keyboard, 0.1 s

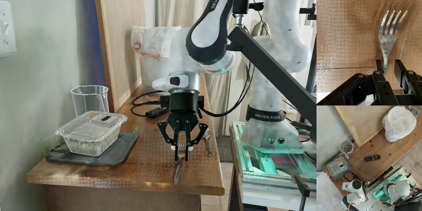R 62 336 642, -5 89 -44, 99 -2 -15, 22. Camera 356, 0 29 96, 100 0 0

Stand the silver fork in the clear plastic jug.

> x22
